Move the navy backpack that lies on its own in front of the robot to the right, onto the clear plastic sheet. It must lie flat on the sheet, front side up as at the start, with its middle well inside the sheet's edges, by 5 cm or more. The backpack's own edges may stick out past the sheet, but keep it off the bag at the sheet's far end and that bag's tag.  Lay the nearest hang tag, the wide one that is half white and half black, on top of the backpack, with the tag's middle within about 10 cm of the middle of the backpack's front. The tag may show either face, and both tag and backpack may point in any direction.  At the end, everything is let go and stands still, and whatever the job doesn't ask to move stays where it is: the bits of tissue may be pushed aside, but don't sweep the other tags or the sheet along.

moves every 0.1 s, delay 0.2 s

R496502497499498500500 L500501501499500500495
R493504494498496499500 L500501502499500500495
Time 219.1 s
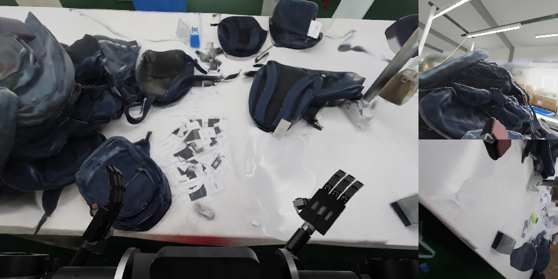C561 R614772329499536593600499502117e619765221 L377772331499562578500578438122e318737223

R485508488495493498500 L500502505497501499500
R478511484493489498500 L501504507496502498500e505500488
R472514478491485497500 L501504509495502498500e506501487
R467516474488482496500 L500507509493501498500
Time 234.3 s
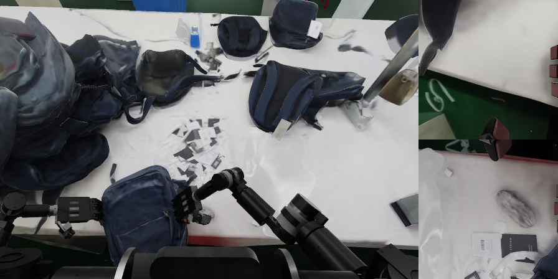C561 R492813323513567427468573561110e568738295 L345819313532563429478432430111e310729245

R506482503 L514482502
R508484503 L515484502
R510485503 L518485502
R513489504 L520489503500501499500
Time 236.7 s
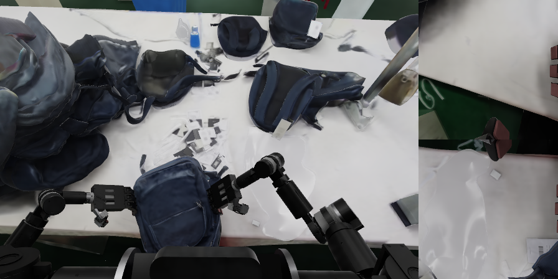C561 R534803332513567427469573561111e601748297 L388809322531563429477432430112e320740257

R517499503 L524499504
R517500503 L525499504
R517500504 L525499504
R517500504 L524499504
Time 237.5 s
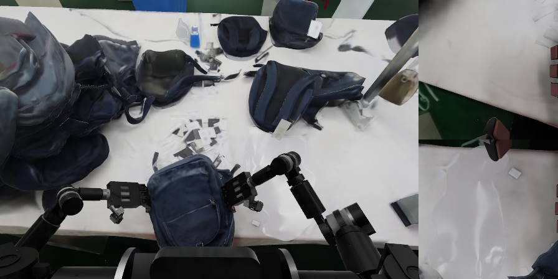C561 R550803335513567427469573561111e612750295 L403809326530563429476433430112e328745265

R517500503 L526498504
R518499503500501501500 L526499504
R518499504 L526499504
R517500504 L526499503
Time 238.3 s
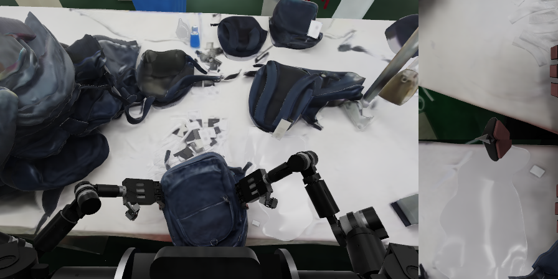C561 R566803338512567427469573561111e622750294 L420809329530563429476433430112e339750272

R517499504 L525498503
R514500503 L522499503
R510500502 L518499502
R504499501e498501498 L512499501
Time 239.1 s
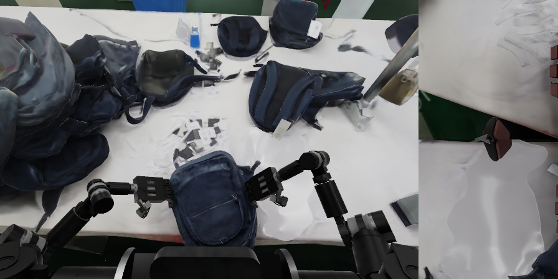C561 R575803339512567427469573561110e627749292 L429809331530563429476433430112e346753276

R497499500 L505499499
R497500500 L505499499
R497500500 L505499499
R497499500 L505499499
R497499500 L505499500
R497499500 L504499500
R497499500 L504499499
R497500500 L504500499
R501500501 L509500500
R506500502 L513500501
R513500503 L519499503
R517500504 L524499504
R518500504 L525500504
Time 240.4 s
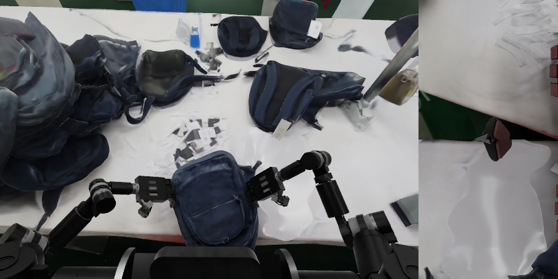C561 R579803340512567427469573561110e629749292 L432809332530563429476433430111e349753278

R518500504 L524500503
R517500504 L524499503
R517500503 L524499504
R518500503500501500500 L524500504
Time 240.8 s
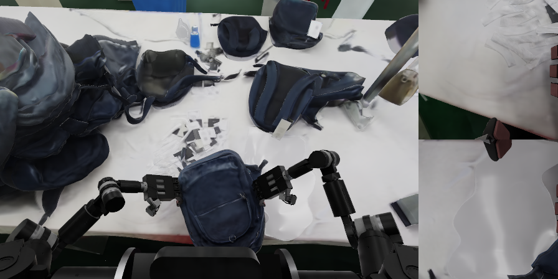C561 R587803341512567427469573561111e633748291 L441809334530563429476433430112e355754281

R518501504 L524500504
R517501504 L524499504
R517500504 L523499503
R518500504 L524499503
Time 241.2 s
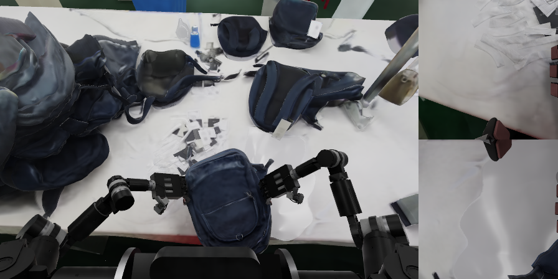C561 R596804343511567426469573561111e638747291 L450810336530563429476433430112e363755285

R518500504 L524499504
R517500504 L524500504500501500500
R517500504 L523500504
R517500504 L524499503
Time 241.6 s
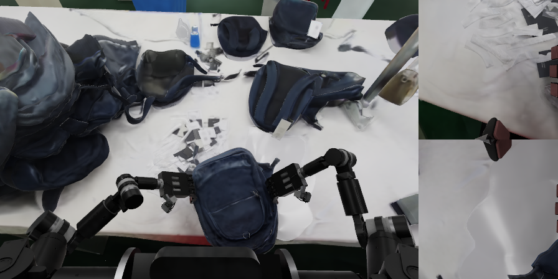C561 R603804344511567426469573561111e641745291 L457810338530563429476433430112e369755287

R517500504 L524499503
R517500504 L524499504
R517500504 L524499504
R518500504 L524499503
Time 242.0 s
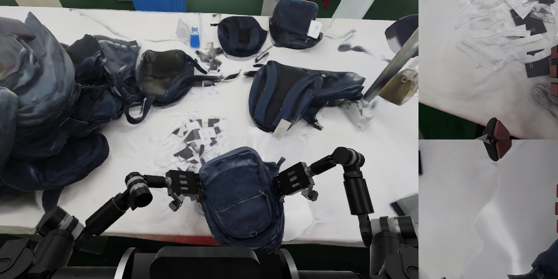C561 R611804346511567426469573561111e645744291 L465810339529564429475433430112e376755290

R518501504 L524500503
R517501504e502498500 L524500504
R517500503 L523499504
R516500503 L523499503
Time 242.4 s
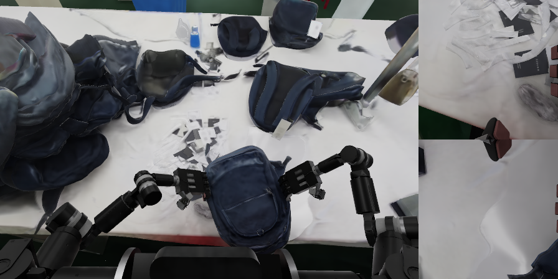C561 R621805348512567426469573561111e648742291 L474811341529564429476433430112e384754293

R517500504 L524499503
R518500504 L524499503
R518500504 L524499503
R517500504500501500500 L524499504
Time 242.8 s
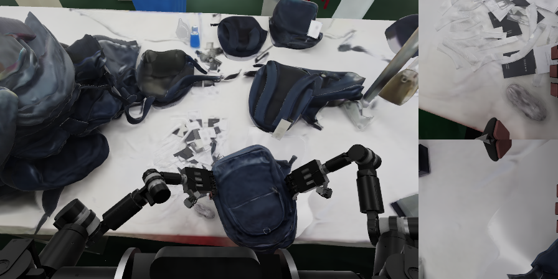C561 R628805349511567426469573561111e650740291 L481811343529564429475433430112e391752295

R517500504 L523499504500501499500
R517500504 L524499503e526495501
R517501504 L524499503e528494500
R518501504 L525499502
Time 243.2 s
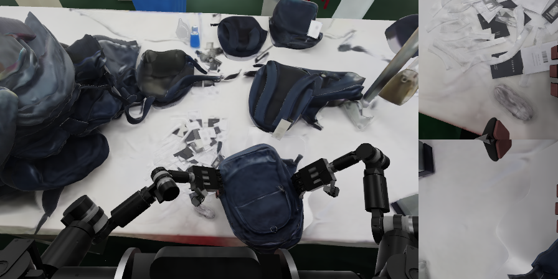C561 R637805351511567426470573562111e653737293 L490811345529564429475433430112e400749297

R518500504 L525499503
R517500504 L524499503
R517500504 L524499503
R517500504 L524499504
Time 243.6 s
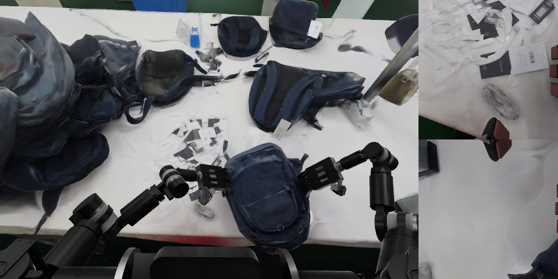C561 R644806352511567426470573562111e654735294 L498812347529563428475433430112e408747298

R517500504 L523499504
R517500504 L524499503
R518501504e498494507 L524499503
R515504503e496494508 L522503503
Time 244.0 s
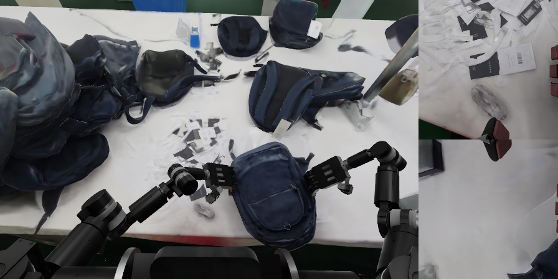C561 R652806354511567426470573562111e655732297 L506812349529563428475433430112e416742299

R511506503 L518506502
R508510503 L515509501
R505513502 L511511500e523487497
R503513501 L506512499e519490496
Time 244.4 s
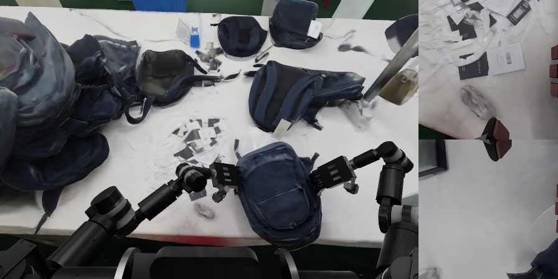C561 R659810355511567426470573562110e654729300 L513816350529564429474433430111e425737299

R503513501 L503512498
R502512501 L502510499
R502509500 L500509499e511491500
R501504500 L501504499
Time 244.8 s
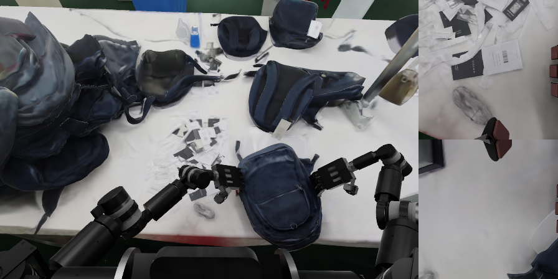C561 R660815355511567426470573562111e653728303 L514821350529564428474433430112e431734298

L502500498e502496503
hold
hold
hold
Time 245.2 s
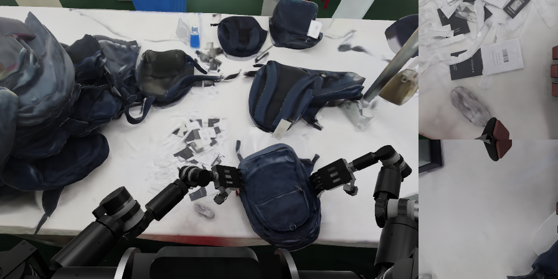C561 R661816355511567426470573562111e652726304 L513822350529563428474433430112e432734298

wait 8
R505499501 L495499499
R512499501 L489499499
R514488501 L479501495
R513477501 L472501490
R507464501 L472504477501500502500
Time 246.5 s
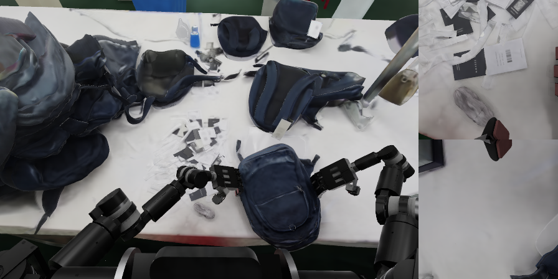C561 R665812355511567426469573561112e654724304 L507821348530563428474433430113e423742294

R500453501 L475506465502499502500e461536471
R492462498503502496500 L476509460503499502500e462534466
R484472494505505493500 L475508460503499502500
R476487486509508486500 L475507461502499502500
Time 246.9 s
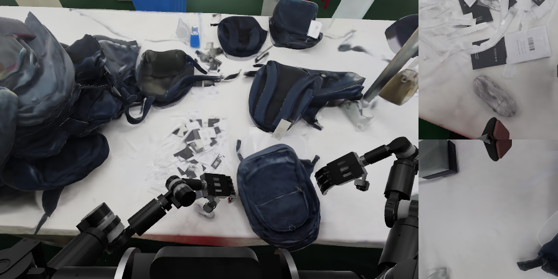C561 R663795355511568427475573564112e659729296 L496823334529566431477435428113e408755283

R470498482513511479500e495543450 L474507463502499502500
R464503476517509479500e491542446 L469504474
R457502474521509481500 L464503484
R454504470524505484500 L462502491
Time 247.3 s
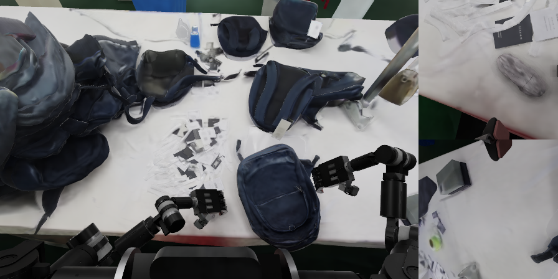C561 R651793348519576438504562578112e659741278 L486825322528568433479436426113e396763271

R451504468526500486500 L462501494
R449505466527496490500 L462500495
R446506465528491494500 L461501495
R448507463527487497500 L461501495
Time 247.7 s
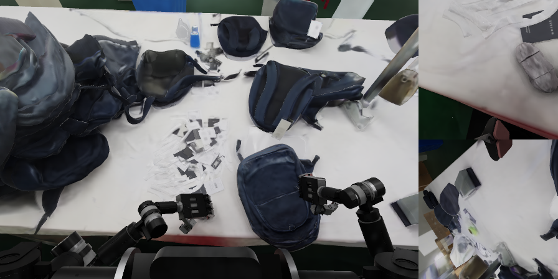C561 R630793336535590472517523596113e657751252 L469825318528568433479436426113e382765265

R449508463525483499500 L462500494
R452509463521479502500 L462501494
R453510464518476504500 L462501495
R459511467514475505500 L471498496
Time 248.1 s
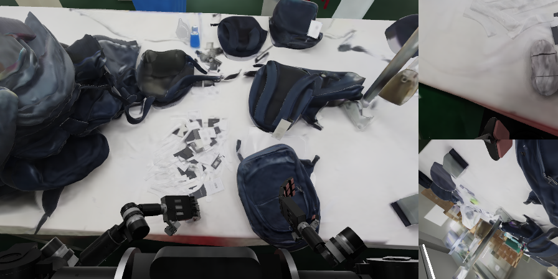C561 R604796321534591525488478597112e660748221 L450825316528568433479436426113e367764261

R461511469511474507500 L481495497
R466509473509473508500 L494483499
R468509474506471508500 L503471501
R471508479504471508500 L508472509
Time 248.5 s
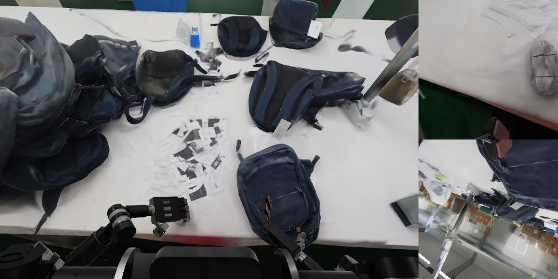C561 R587799310510587548459460582112e670739214 L444822315528568432479435426113e361763260

R474508481501471509500 L511478515501502499500
R478506485500473508500 L517491529500505497500
R480505488501476507500e505500524 L522502543499507497500
R486503492501484505500e497505506 L527506553499508496500
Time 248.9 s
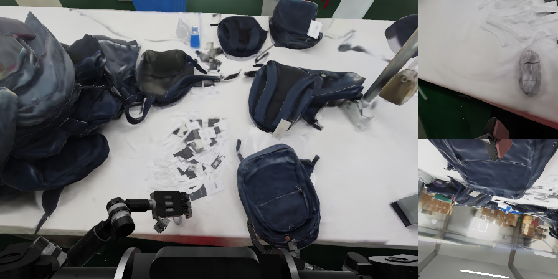C561 R574802300475585547434450556112e681733227 L449813322527568431475436427113e365761270

R492502496500491503500 L531506561500509495500
R496501498500495502500 L532507562499508495500
L533507561498508495500
Re495504486 L529505552498507496500
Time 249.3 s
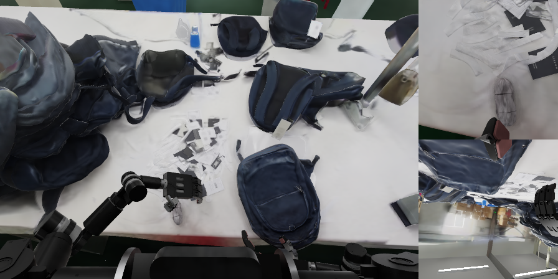C561 R570803298462583542429445543112e681734231 L464818350521565427459438433113e382750295

Re494504483 L525503543499506497500
L517502528499504498500
L511497518499502499500
L506499508
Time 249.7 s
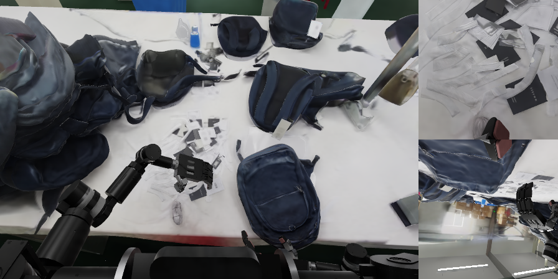C561 R569802298462582542429445543113e680734229 L473820366517563424451439438113e401736311

Re495503488 L502497503
Re496503490
hold
hold
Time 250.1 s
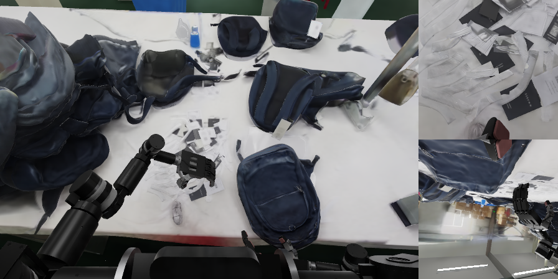C561 R570803298462582542429445543113e679735228 L474820367517563424451439438113e408730315

hold
hold
hold
hold
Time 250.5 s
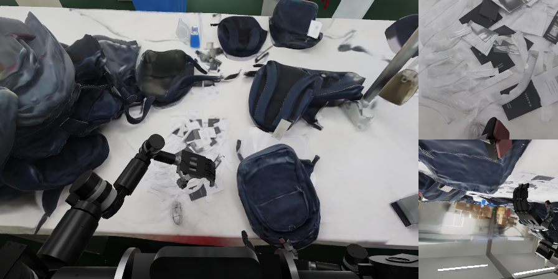C561 R570803298462582542429445543113e679735227 L474820367517563424451439438113e408730315

hold
L500505497500498500500
L500510495500496500500
L499517496
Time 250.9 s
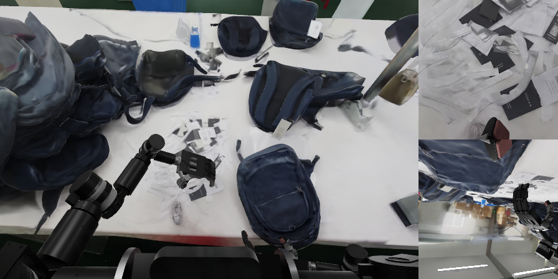C561 R570803298462582542429445543113e679735227 L474821367518563424452439437113e409730314

L499522498
L499515499
L497509500
L496508500
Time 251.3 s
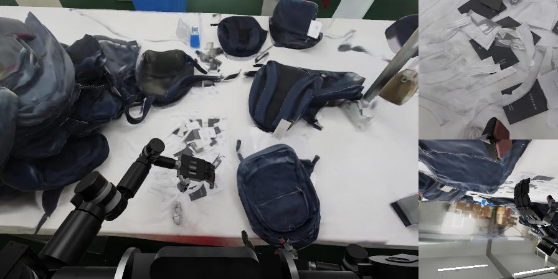C561 R570803298462582542429445543113e679735227 L473828366520563425453439436113e411731313

L495508501
L495507501
L496506499500499500500
L497504500
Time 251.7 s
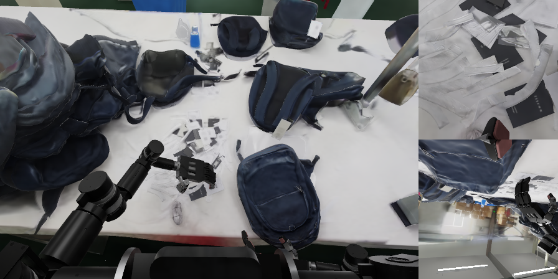C561 R570803298462582542429445543113e679735227 L472830366520564426453440435113e410732313

L498502500
hold
hold
L501499495
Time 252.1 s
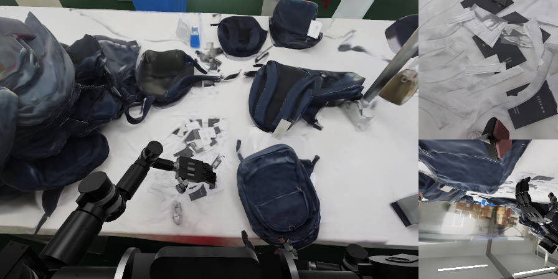C561 R570803298462582542429445543113e679735227 L471831366521564426454440435113e408734312

L502498491499499500500
L505498484499496500500
L507499479501494499500e455542469
L505501477502495499500e472534467
L506503476500495500500
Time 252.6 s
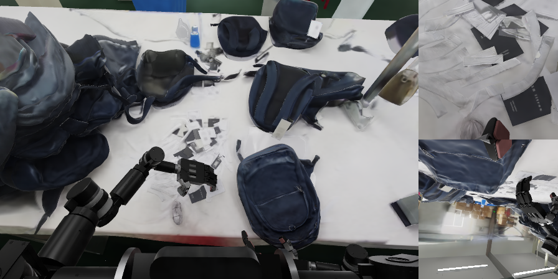C561 R570803298462582542429445543113e679735227 L474830358525563426458439433113e398743305

L508502477500495500500
L508501477500495500500
L506501481500496500500
L505502486501497500500
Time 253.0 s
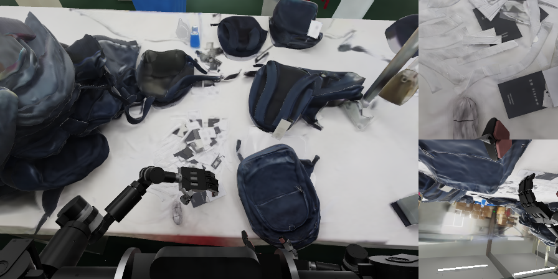C561 R570803298462582542429445543113e679735227 L477830350531563428463439430113e391752295

L503501493
L500501497
L500500499
hold
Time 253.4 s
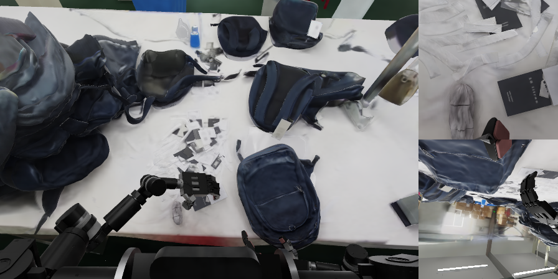C561 R570803298462582542429445543113e679735227 L478830346533563430465439429113e390755291

hold
L502501493499499500500
L505501486499497500500
L508501479500495500500
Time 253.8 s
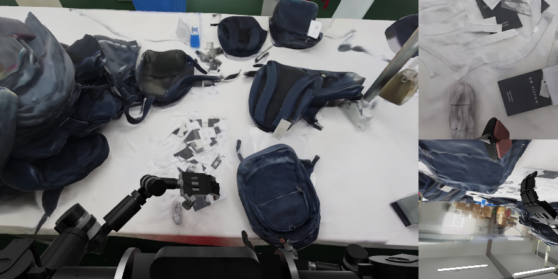C561 R570803298462582542429445543113e679735227 L479830344534563430466439429113e389757287

L510501474500494500500
L511501472500494500500
L511501472500494500500
L511501472500494500500
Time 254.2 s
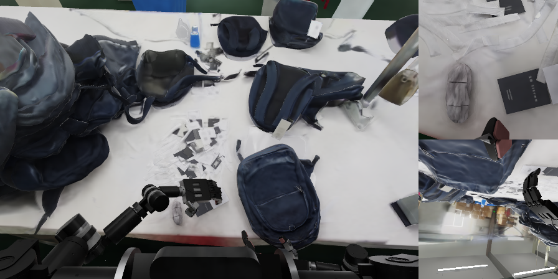C561 R570803298462582542429445543113e679735227 L483830333541563433473439426113e390761276

L511501472500494500500
L512501472500494500500
L512500473500494500500
L512500473499495500500
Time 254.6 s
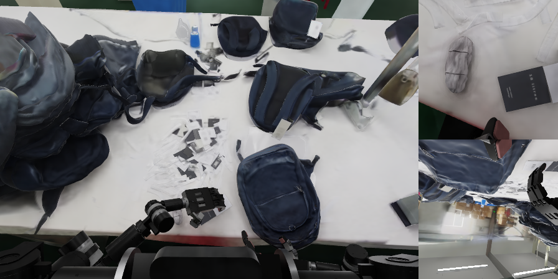C561 R570803298462582542429445543113e679735227 L488830322547563438480439423113e395765261

L512501472499495500500
L511501474500495500500
L512500473500495499500
L512500473500495499500
